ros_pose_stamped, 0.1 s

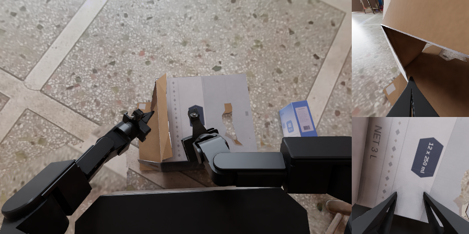R 334 -34 170, 28 10 -96, 30 -96 -1, 56. L 452 106 81, 63 -68 -37, -72 -69 2, 0. Camera 226 64 950, 23 -5 -97, -5 -100 4
right_pose: {position: {x: 0.3340, y: -0.0338, z: 0.1700}, orientation: {x: -0.978, y: -0.147, z: -0.146, w: 0.029}}
right_gripper: {position: 0.0558}
left_pose: {position: {x: 0.4522, y: 0.1060, z: 0.0806}, orientation: {x: 0.763, y: -0.322, z: 0.512, w: 0.227}}
left_gripper: {position: 0.0000}

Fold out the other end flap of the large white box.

right_pose: {position: {x: 0.3277, y: -0.0379, z: 0.1651}, orientation: {x: -0.980, y: -0.145, z: -0.136, w: 0.024}}
right_gripper: {position: 0.0565}
left_pose: {position: {x: 0.4772, y: 0.1462, z: 0.0807}, orientation: {x: 0.805, y: -0.282, z: 0.491, w: 0.175}}
